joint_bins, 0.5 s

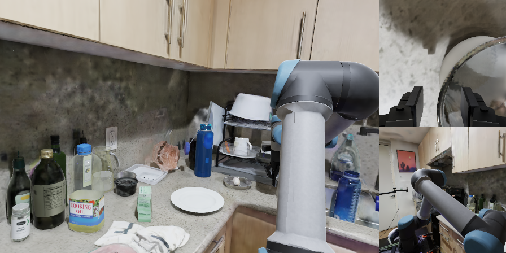R joints -249 -58 85 -119 -95 -24, 346 -598 74, -7 -7 -100, -71 -70 10, 30. Camera 83 460 475, 58 -80 -17, -80 -60 6

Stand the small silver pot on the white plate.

128 128 128 128 128 128 81
